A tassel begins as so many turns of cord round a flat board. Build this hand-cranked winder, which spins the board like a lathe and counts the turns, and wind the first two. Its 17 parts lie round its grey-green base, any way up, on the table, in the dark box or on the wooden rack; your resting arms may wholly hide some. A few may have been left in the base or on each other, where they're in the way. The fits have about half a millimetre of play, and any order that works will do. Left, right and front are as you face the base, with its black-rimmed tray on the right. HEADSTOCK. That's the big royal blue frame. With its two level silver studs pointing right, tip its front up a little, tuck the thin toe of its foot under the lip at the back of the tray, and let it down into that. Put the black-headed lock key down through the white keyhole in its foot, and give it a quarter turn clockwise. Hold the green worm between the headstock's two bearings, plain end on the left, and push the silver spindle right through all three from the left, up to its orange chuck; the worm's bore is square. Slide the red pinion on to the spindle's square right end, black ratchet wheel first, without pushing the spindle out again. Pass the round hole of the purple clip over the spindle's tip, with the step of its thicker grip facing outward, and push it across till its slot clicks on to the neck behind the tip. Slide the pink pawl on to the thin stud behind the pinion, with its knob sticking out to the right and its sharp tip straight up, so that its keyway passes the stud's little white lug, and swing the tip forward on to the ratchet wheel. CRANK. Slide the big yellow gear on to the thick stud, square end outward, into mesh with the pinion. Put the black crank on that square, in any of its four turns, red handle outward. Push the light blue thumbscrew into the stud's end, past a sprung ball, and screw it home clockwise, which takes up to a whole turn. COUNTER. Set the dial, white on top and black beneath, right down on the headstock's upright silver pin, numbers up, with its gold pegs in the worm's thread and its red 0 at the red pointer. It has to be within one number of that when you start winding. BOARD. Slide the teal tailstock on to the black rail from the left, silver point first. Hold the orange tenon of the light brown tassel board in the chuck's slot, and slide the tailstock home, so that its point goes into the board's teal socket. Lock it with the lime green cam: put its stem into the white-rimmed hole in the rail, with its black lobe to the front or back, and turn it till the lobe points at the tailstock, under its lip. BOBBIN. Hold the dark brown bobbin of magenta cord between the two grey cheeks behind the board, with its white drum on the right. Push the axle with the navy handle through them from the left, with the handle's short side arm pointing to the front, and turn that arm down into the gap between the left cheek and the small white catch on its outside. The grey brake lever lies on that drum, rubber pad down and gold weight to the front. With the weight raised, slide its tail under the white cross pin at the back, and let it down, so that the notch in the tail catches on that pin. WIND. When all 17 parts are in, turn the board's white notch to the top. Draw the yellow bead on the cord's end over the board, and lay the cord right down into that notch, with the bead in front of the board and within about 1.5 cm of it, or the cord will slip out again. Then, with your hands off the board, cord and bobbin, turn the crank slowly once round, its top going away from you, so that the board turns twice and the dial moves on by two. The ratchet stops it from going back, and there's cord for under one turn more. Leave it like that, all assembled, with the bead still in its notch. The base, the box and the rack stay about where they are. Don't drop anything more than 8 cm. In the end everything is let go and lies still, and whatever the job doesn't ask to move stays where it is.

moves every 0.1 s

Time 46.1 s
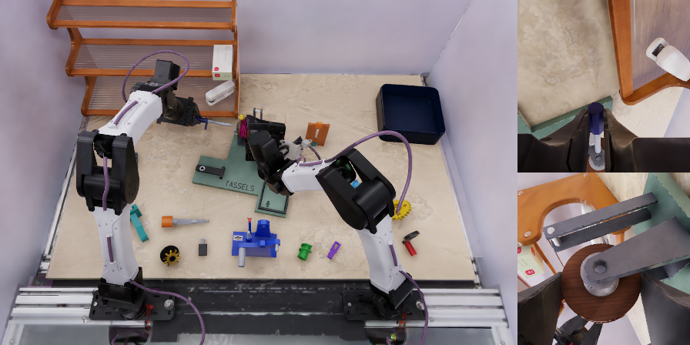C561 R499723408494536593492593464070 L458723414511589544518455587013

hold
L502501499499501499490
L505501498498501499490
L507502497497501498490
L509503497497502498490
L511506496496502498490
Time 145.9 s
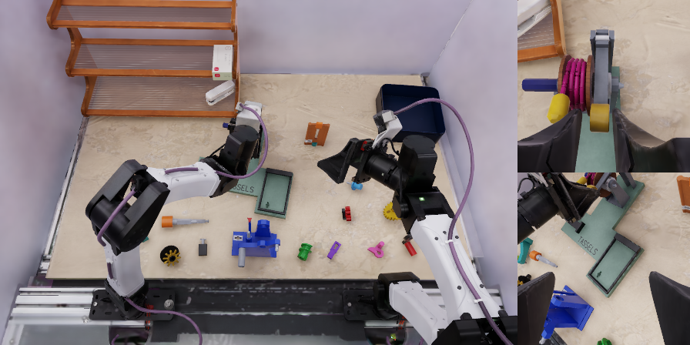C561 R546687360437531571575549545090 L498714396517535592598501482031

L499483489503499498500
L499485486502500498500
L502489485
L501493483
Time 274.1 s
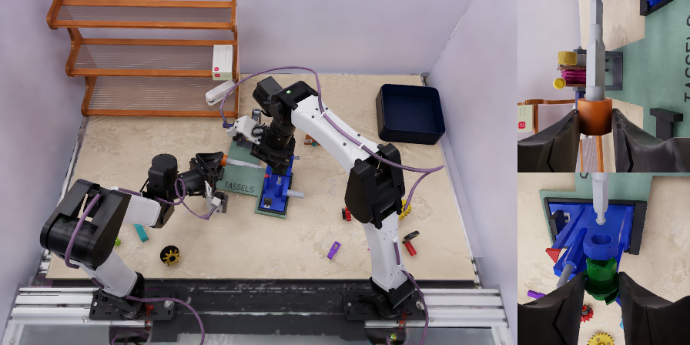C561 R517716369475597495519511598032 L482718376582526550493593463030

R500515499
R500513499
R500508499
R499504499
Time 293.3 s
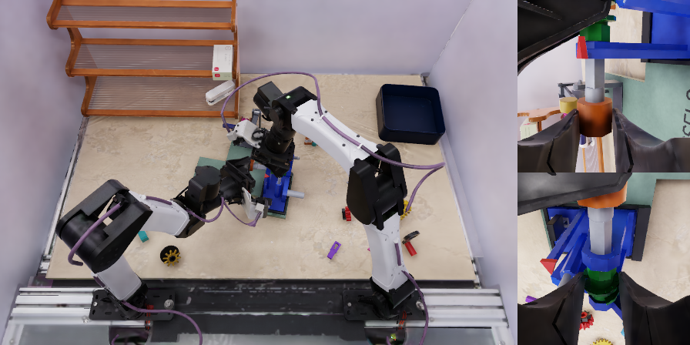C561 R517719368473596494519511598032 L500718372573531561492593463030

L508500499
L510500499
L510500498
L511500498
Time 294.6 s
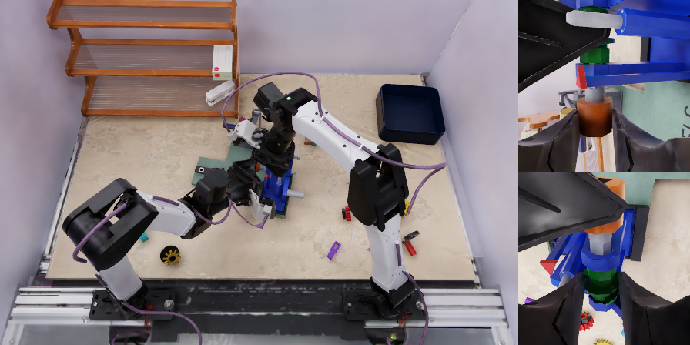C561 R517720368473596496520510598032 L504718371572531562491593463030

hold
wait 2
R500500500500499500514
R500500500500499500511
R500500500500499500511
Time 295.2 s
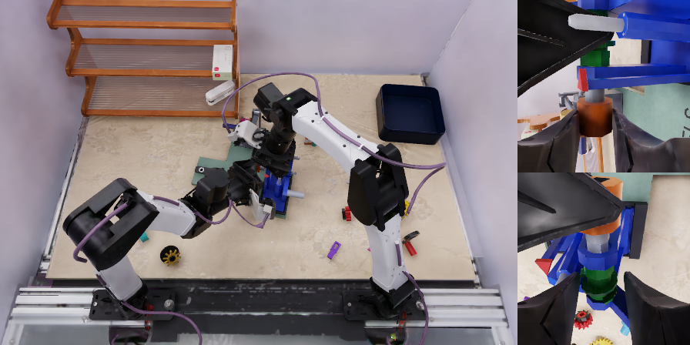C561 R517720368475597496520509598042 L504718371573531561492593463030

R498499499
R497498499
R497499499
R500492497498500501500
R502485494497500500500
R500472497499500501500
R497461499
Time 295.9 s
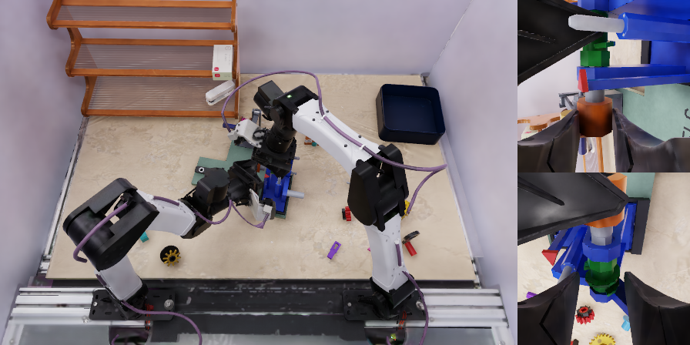C561 R518716367476597495520510598042 L505718371573531561492593463030

R496468501
R496481501
R499500498
R500505498
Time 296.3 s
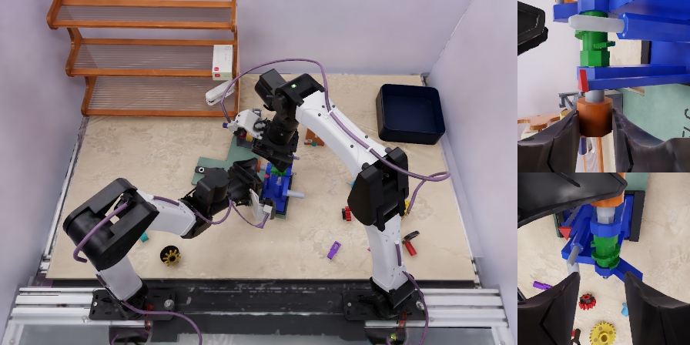C561 R518708367475597497520509598042 L505718371573531561492593463030

R498505501
R496505502
R495505503
R495504503
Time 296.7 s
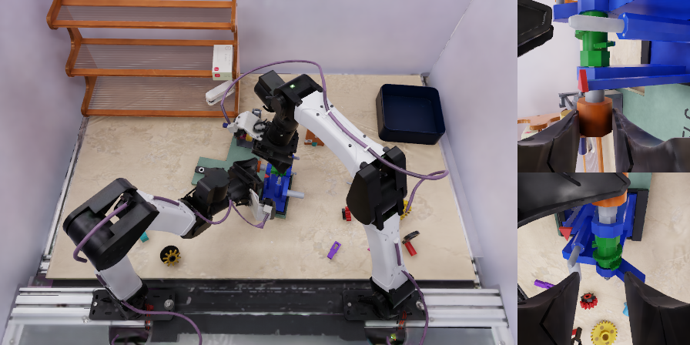C561 R518710367476597495520510597042 L505718371573531561492593463030

R496501502
R497498501
R497497501
R497497501
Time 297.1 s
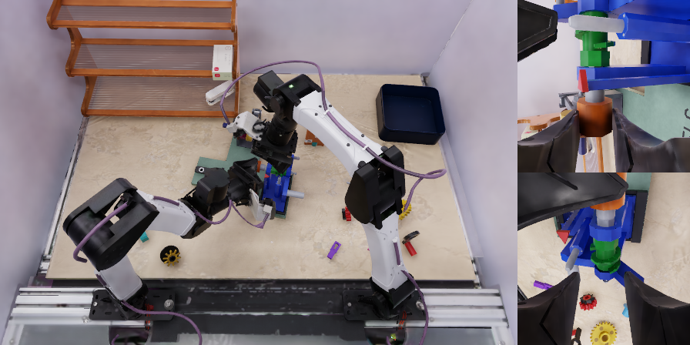C561 R518710368476597495520510597042 L505718371573531561492593463030

R497498501
R498499500
hold
hold
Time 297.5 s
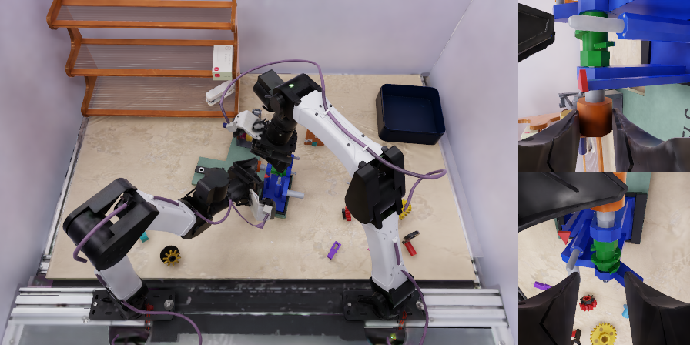C561 R517710368475597495520510597042 L505718371573531561492593463030

L502501499
L504502499
L506502499
L509501498
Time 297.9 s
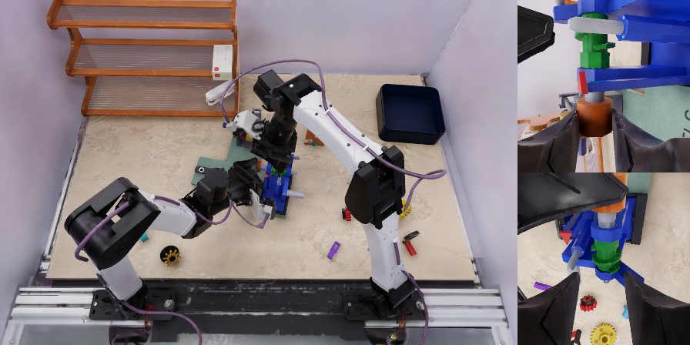C561 R517710368475597495520510597042 L505718371573530561492593464030

L510500498
L509500498
L506500499
L504501499
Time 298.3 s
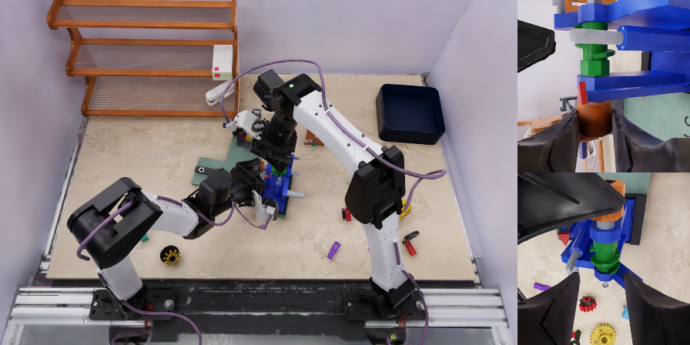C561 R517710368475597495520510598042 L506718371573530561492593464030

L504501499
L504500500
L504500500
L504500500
L503500500
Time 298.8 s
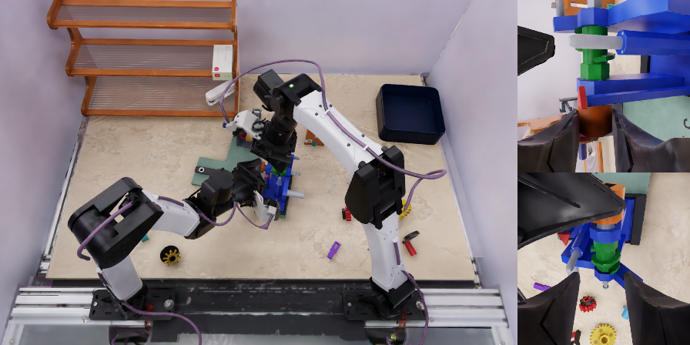C561 R517710368475597495520510598042 L507718370573530561492593464030

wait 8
L500500500
L501500500
L503500500
L504500499
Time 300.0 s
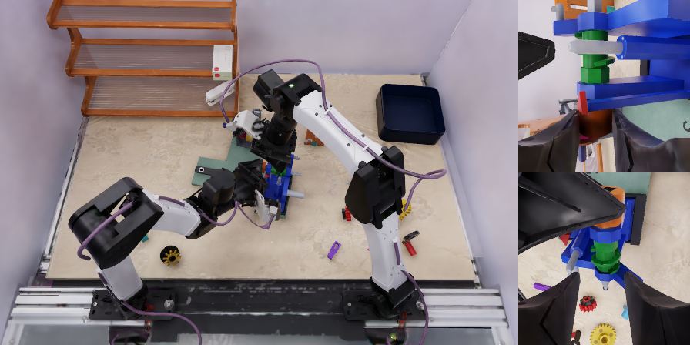C561 R517710368475597495520510598042 L508718370573531561492593463030

L506499498
L506499498
L505499498
L504499498
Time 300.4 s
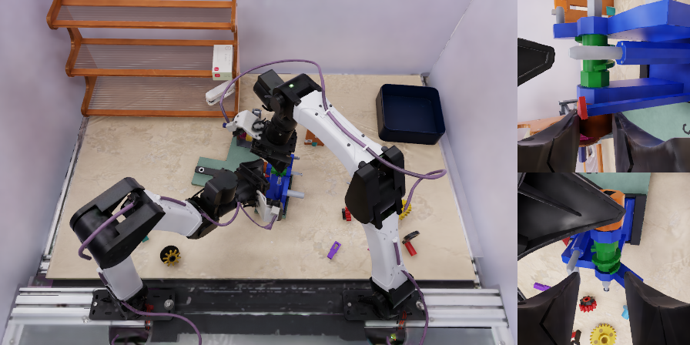C561 R517710368475597495520510598042 L509718370573531561491593463030

L504499499
L504499499
L504499499
L504499499
L503499499
L503499499
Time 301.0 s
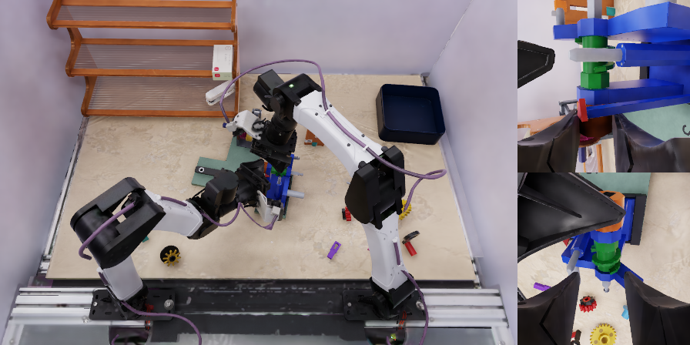C561 R517710368475597495520510598042 L509718370572531562491593463030

L502499499
L503499499
L502499499
L502499499
L502499499
L502499499
L502499499
L502499499
L502499499
L502499499500501499524
L502499499500501499524
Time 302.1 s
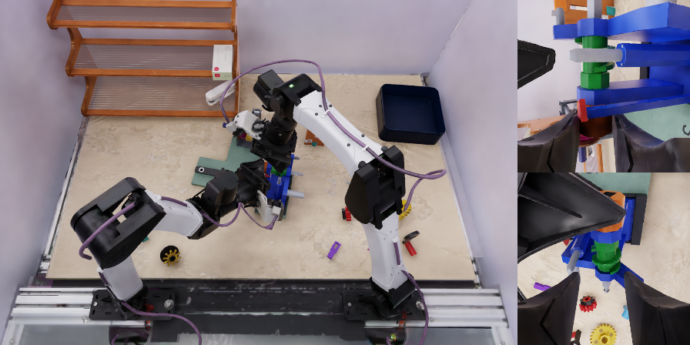C561 R517710368475597495520510597042 L509717370572530562492593464040

L502499499500501499523
L498506498
L498507497
L498507497
L498507497
L492507493498501502500
L487507489497500503500
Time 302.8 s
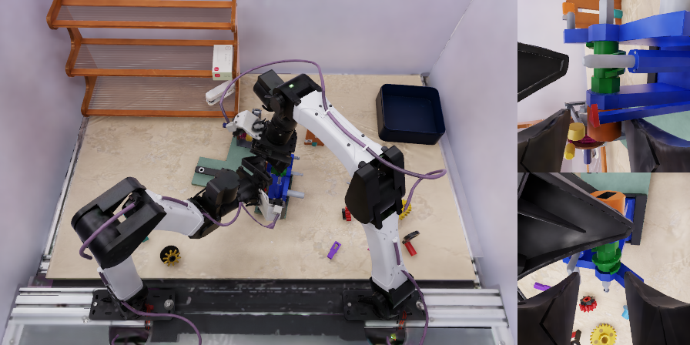C561 R517710368475597495520510597042 L510716371573529562493593465053

L486507489497500503500
L483503487497500503500
L481499490499498503500
L478499491499497503500
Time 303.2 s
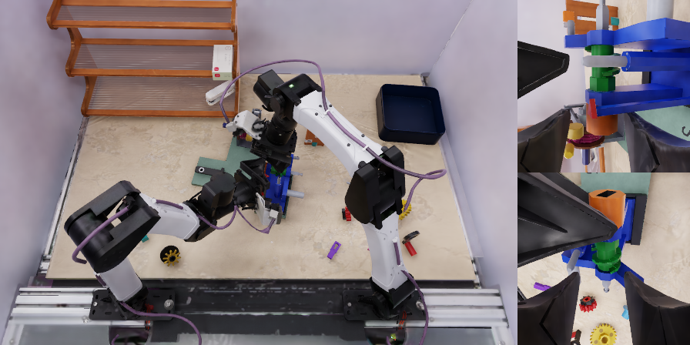C561 R517710368475597495520510597042 L509715367576528559493593465053

L478502492499496504500
L478505493498495505500
L477506494498495505500
L477507494498495505500
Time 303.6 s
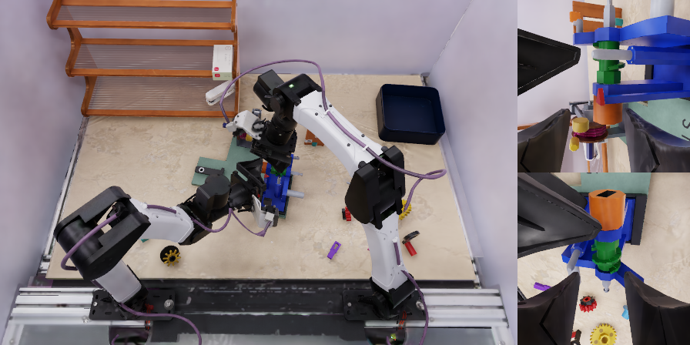C561 R517710368475597495520510597042 L507713365577526559494594466053

L477508495498495505500
L479510497497494506500
L481511499497494506500
L482511500497494506500
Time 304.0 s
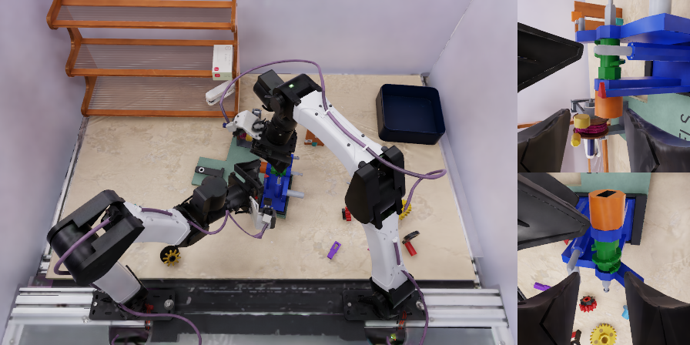C561 R517710368475597495520510597042 L506712364577526558494594466053

L482512501498494506500
L483511501498494505500
L483511501498494505500
L484509502498494505500
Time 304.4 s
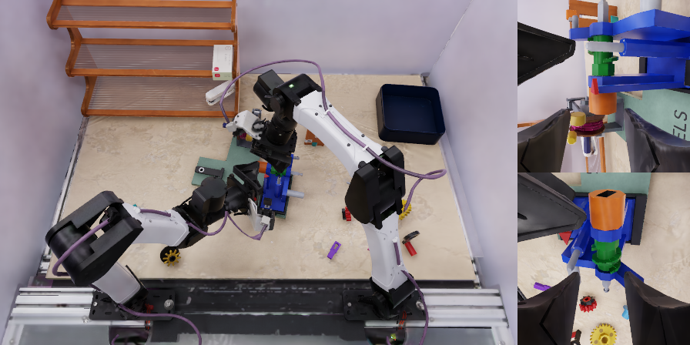C561 R517710368475597495520510597042 L505714363576529558492593464053

L487506503499495504500
L492504503500497503500
L496503502
L498502501
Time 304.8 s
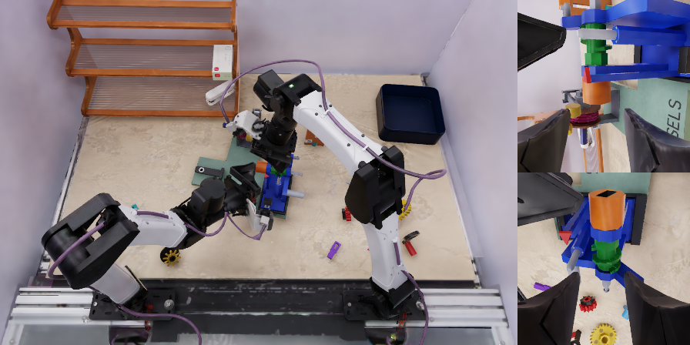C561 R517710368475597495520510597042 L503715363573531560491592463053

hold
hold
hold
R501482500500501501500 L478510496487482496500
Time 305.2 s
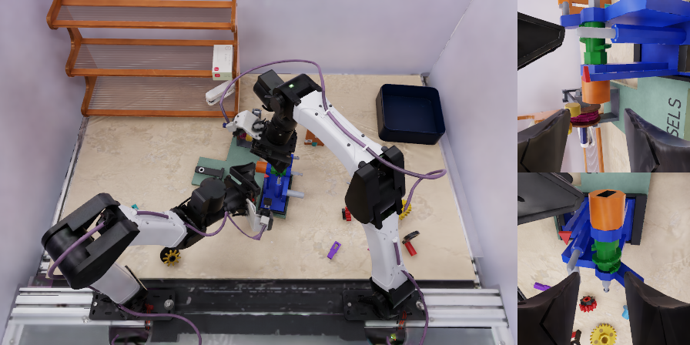C561 R517710368475597495520510597042 L502715363573532561491592463053

R502464500500502501500 L455522490474463492500
R497458505495520507500 L443525481466453489500
R491465508489537513500 L443523475464451487500
R491488515482548516500 L446523470464453487500
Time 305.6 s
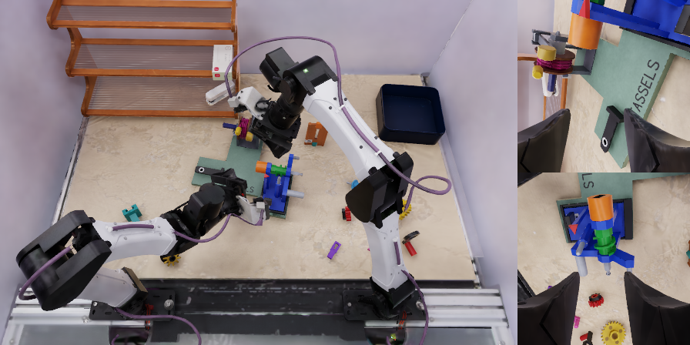C561 R515695370465593503535510593042 L489718360551544574517579442053

R490502522480552518500 L446525469464453488500
R485500530483552520505 L450518470466454488500
R480495535487552522505 L454510471468454487500
R480490534488551524506 L455506472470454487500
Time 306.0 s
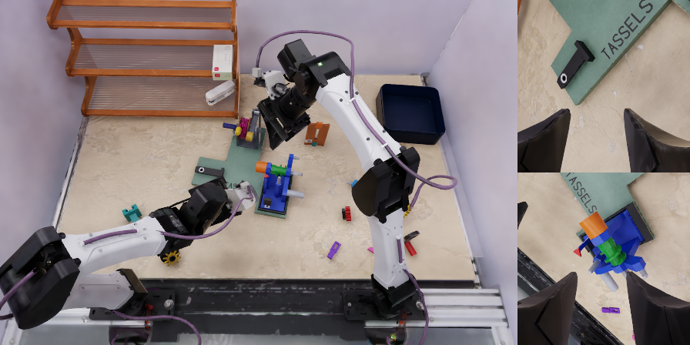C561 R515696377455589508573531561047 L475722352526563573550556434053

R482482534491551525500 L454504473470453487500
R485474533492551525500 L453505473469453488500
R487470534494551524500 L454505472469454488500
R491474534492551523500 L459505469468457486500
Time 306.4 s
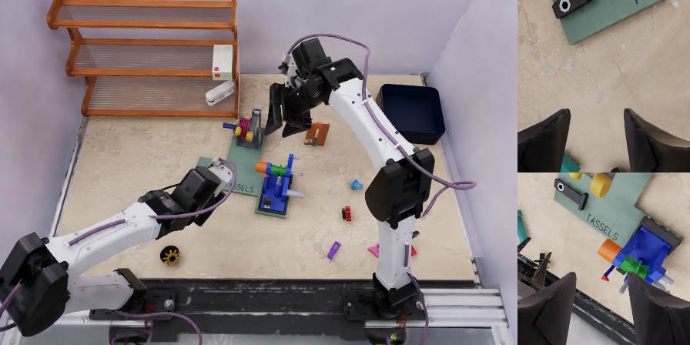C561 R513693383448582523585549517049 L462723348505579561581533452053

R497483533489551521500 L463506467467458485500
R505491532486551519500 L465505467467459485500
R512496532484550517500 L467504468466460485500
R520501533482549515500 L467505468466460485500
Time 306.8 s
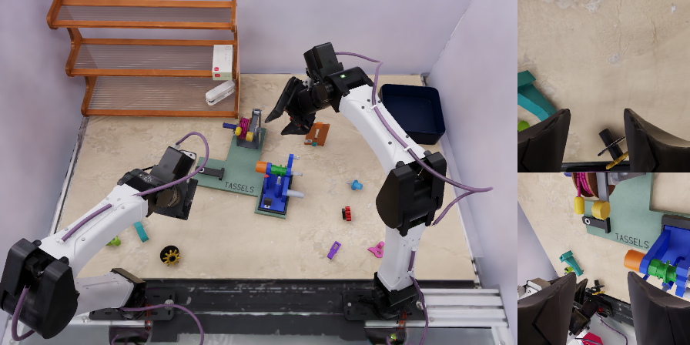C561 R515693388450580533574560468049 L448724343495593537598511485053

R526504533481547514500 L467505468466460485500
R535512530478544512500 L468503468466460485500
R543520525474541511500 L469501469467461485500
R552529519468537511500 L468502475469461485500
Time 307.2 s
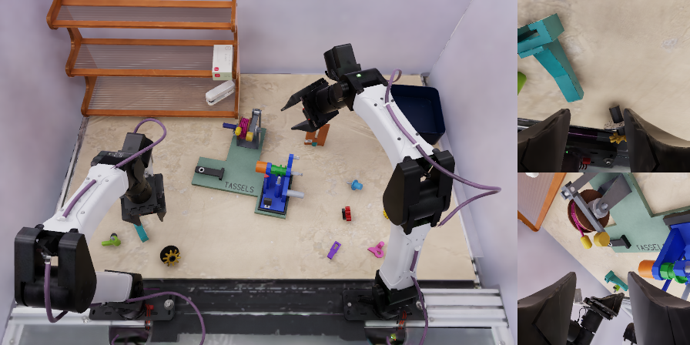C561 R526695396455582536545555430049 L433726337497600508597501526053

R557540512461534512500 L467503480472461486500
R560553508455531512500 L481500486479474490500
R561558507452530513500 L495497490487486493500
R561553513458527512500 L507494493493496495500
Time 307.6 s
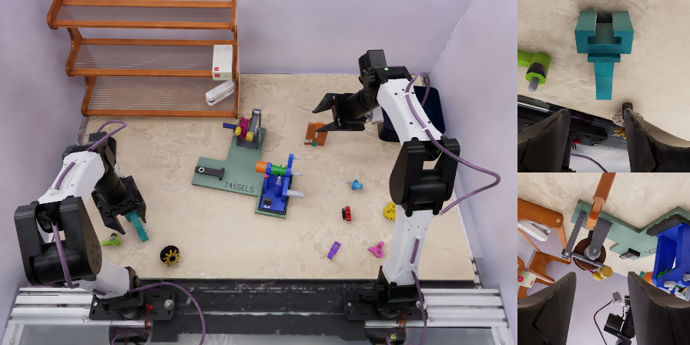C561 R547709401456588518512526404049 L424728334505600491585501552053

R562548518464526512500 L510493495495499495500
R541532512475517509500 L509493496496499496500
R519520503484509506500 L508494497496499497500
R499508493490503504500 L507495497496499498500
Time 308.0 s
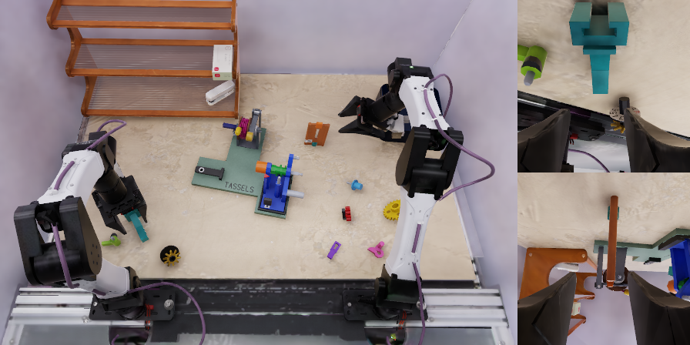C561 R564719406453588509491505401049 L425727334507599490585499553053

R489500494494499504500 L505498497496499498500
R489500497496499503500 L503500497497500499500
R492501497497499503500 L501501498
R494504498497499502500
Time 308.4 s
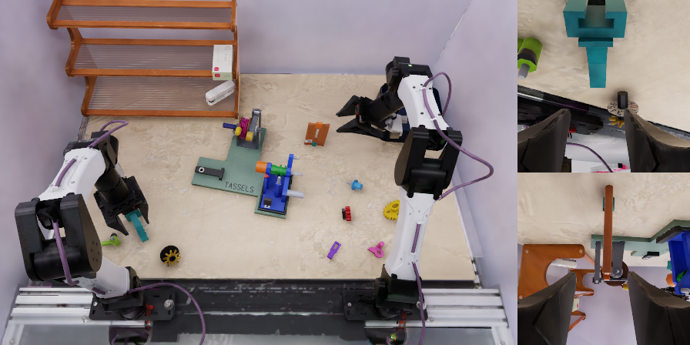C561 R562717405452587507491504400049 L426727333508599487585500553053

R496507498497500501500
R498507499
R500505500
R500503500
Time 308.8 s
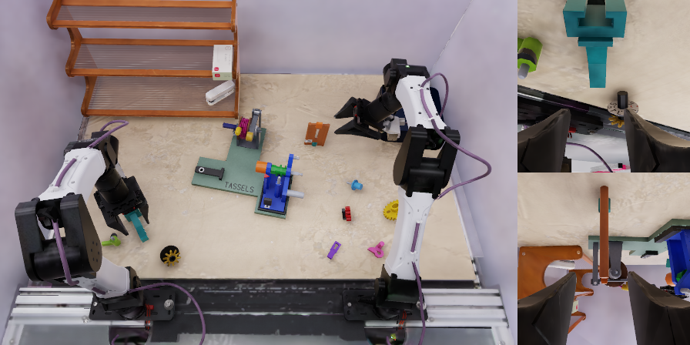C561 R561718405451587505491501400049 L426727333508599487585500553053

R501501500
hold
L500512504503500501489
L501522506505500501489
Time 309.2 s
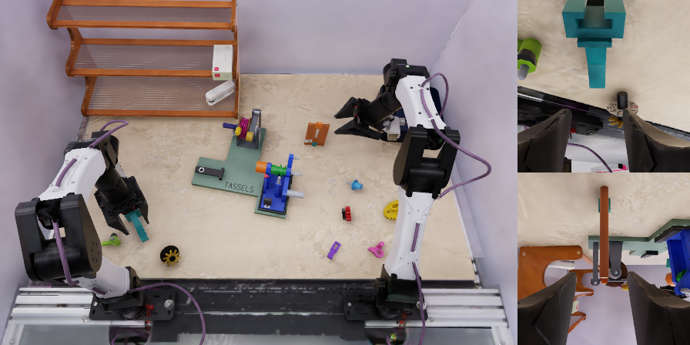C561 R561718405451587505491501400049 L426727334508599488585499553047

L501528506505500501492
L502529501503500501500
L501526500
L502523498501500500500
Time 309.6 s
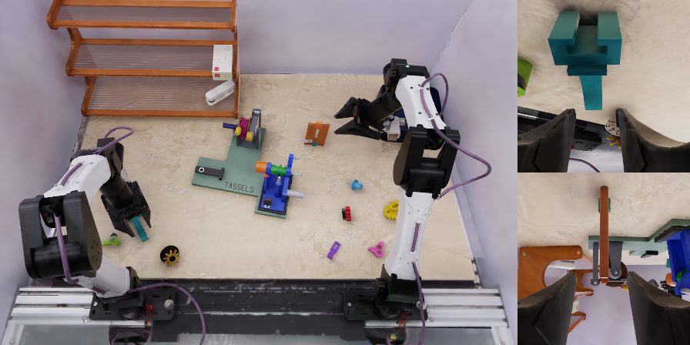C561 R561718405451587505491501400049 L427734334508599490585498552042

L501520497
L501517497
L501515496499500500500
L502514494498500500500
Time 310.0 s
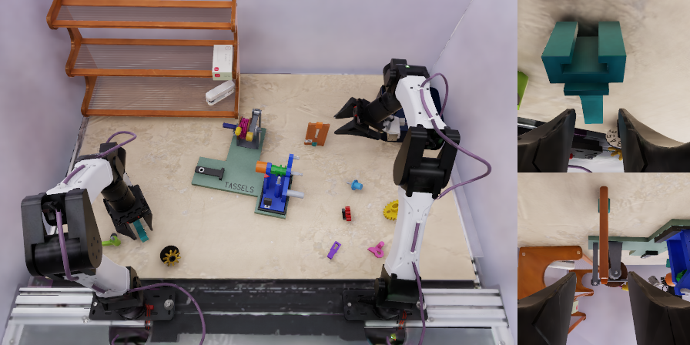C561 R561719405451587505491501400049 L427738333508599490585498552042

L502513493
L502513492497500499500
L501510493
L501508495
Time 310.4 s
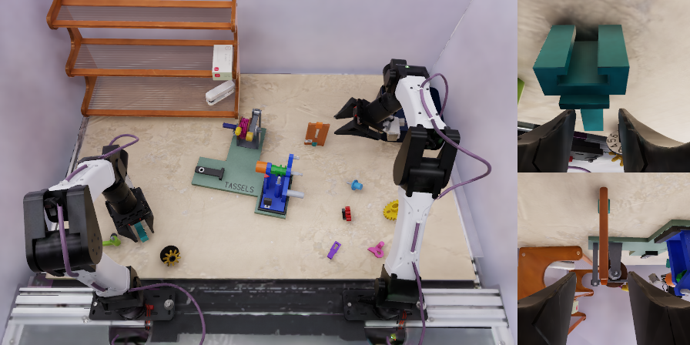C561 R561719405451587505491501400049 L428740332508599489586499552042

L501507495
L501506495
L501506494
L501505494
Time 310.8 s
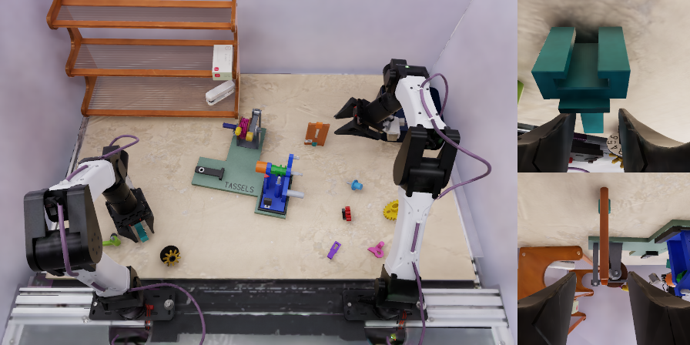C561 R561719405451587505491501400049 L428740332508599488586499552042

L501504495
L500502498
hold
hold
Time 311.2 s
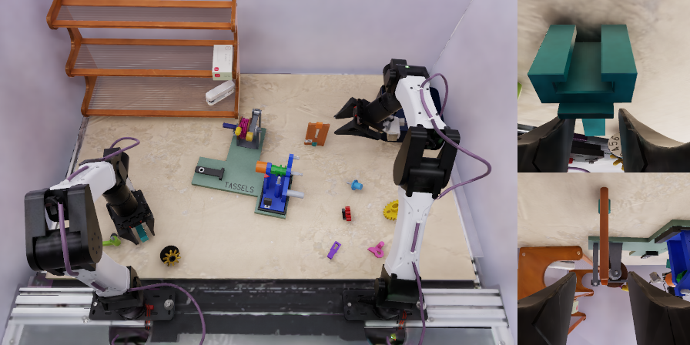C561 R561719405451587505491501400049 L428741331508599488586499552042

hold
L500500500500500500460
L500500500500500500460
L500500500500500500470
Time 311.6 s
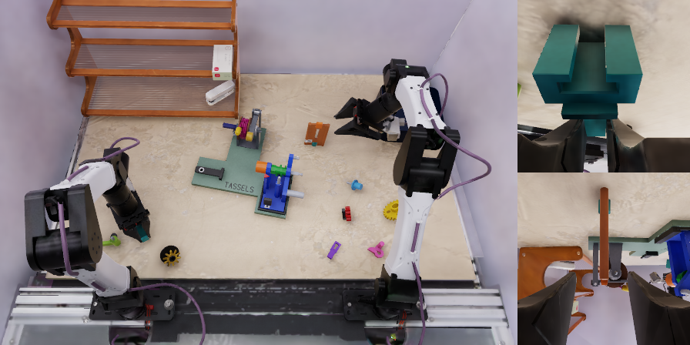C561 R561719405451587505491501400049 L428741331508599488586499552018

L500500500500500501483
L500500500500500500483
L500500500500500500483
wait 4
L500488494497500500490
L501476489495500500490
L504463502497497500490
L506452521502495501490
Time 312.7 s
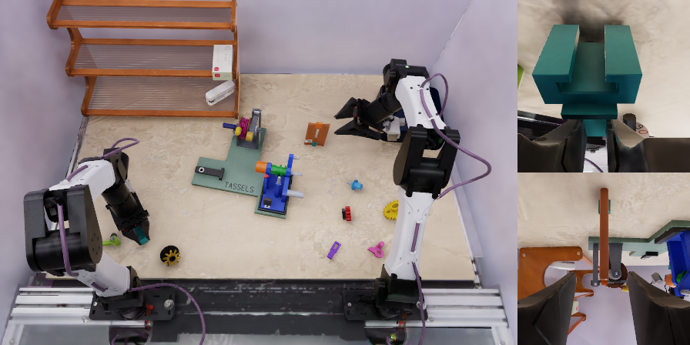C561 R561719405451587505491501400049 L428737330509598483585501553018

L509459539505494502490
L513472542504494501490
L515486533500495500490
L513494525497495499490
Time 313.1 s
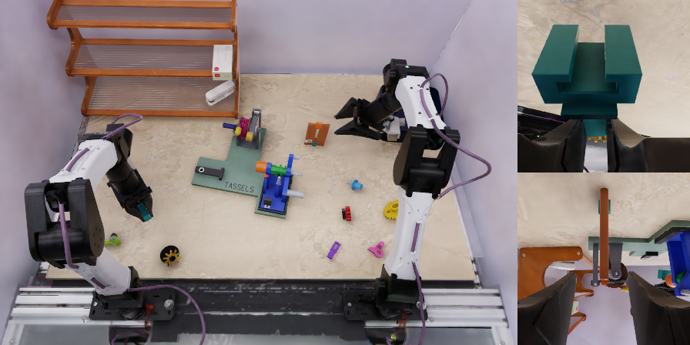C561 R561719405451587505491501400049 L431731342508599489583499556018

L510495521499495500490
L508497516501496500490
L506500512501497500490
L504503509
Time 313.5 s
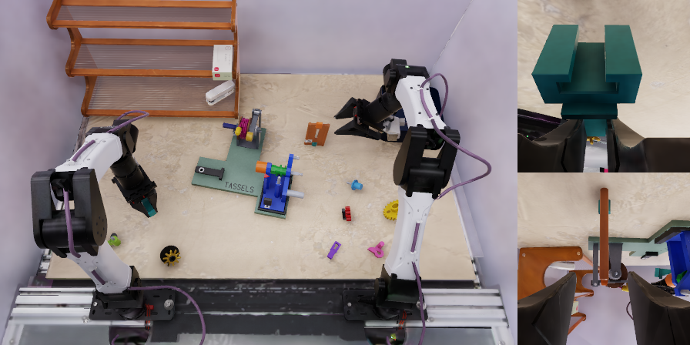C561 R561719405451587505491501400049 L433732345509599486581501558018

L503505510
L503505511
L503505511503500500490
L503506510
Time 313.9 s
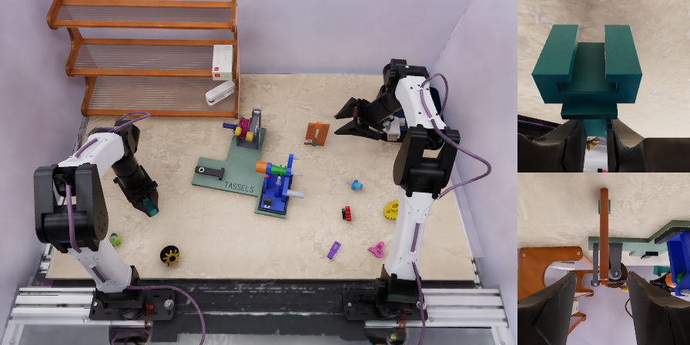C561 R561719405451587505491501400049 L433734346509599487581501559018

L503504508
L503502506
L503500504
L503499503
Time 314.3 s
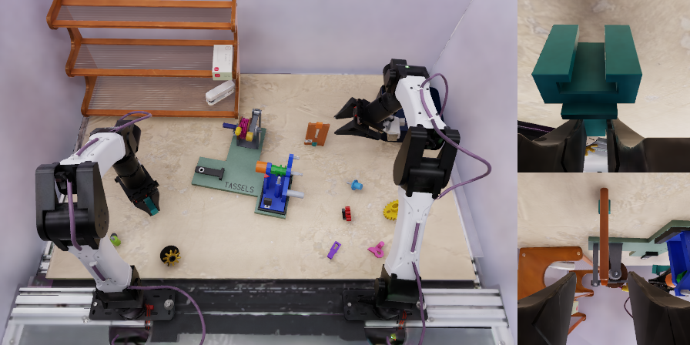C561 R561719405451587505491501400049 L433735348509599488581500559018

L503499502
L502499502
hold
hold
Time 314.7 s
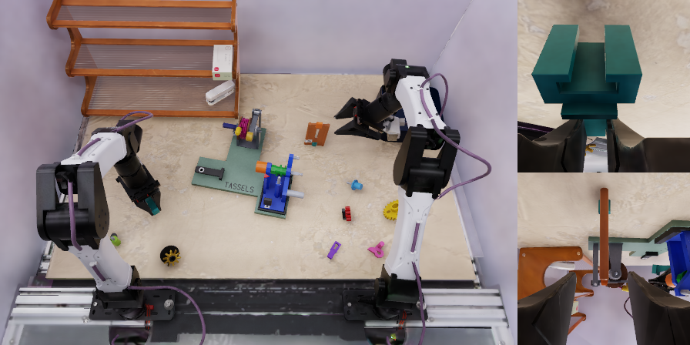C561 R561719405451587505491501400049 L434735348509599488581500559018

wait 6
L500504502
L500508502502500500490
L500511503
L500513502
L501514498
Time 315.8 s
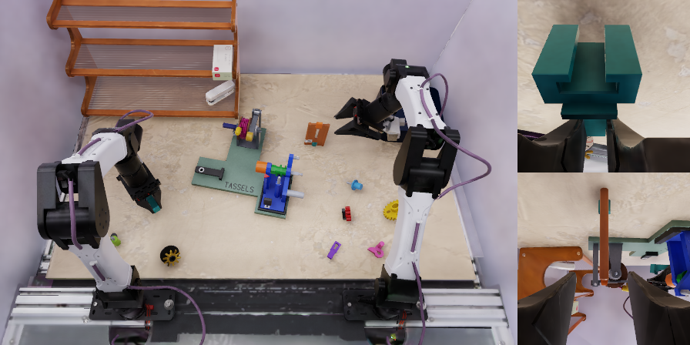C561 R561719405451587505491501400049 L434737350509599491581498559018

L501513496
L501512493
L501512492
L500511491
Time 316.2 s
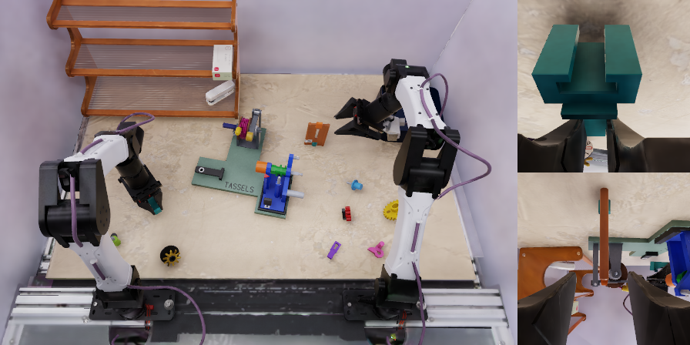C561 R561719405451587505491501400049 L434739350509599491581498559018

L500508492
L500506494
L500505494
L500505493
